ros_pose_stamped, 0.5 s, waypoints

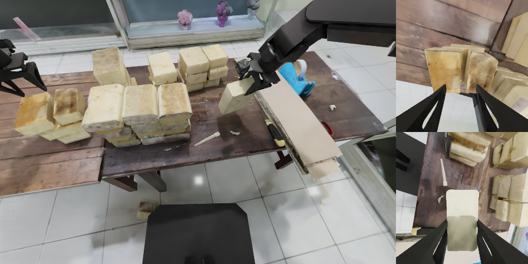R 590 -147 195, 9 36 -93, 90 36 23, 45. L 567 512 206, 0 0 -100, 39 -92 0, 57. Base. Camera 215 25 545, 51 -3 -86, -2 -100 2
right_pose: {position: {x: 0.5904, y: -0.1466, z: 0.1954}, orientation: {x: -0.537, y: -0.822, z: -0.181, w: 0.061}}
right_gripper: {position: 0.0452}
left_pose: {position: {x: 0.5666, y: 0.5118, z: 0.2058}, orientation: {x: 0.980, y: 0.199, z: -0.002, w: 0.002}}
left_gripper: {position: 0.0570}
base: {forward: 0.0000, left: 0.0000, turn_left: 0.000}

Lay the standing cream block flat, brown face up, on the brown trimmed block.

right_pose: {position: {x: 0.5543, y: -0.1024, z: 0.2749}, orientation: {x: -0.481, y: -0.775, z: -0.387, w: -0.132}}
right_gripper: {position: 0.0417}
left_gripper: {position: 0.0580}
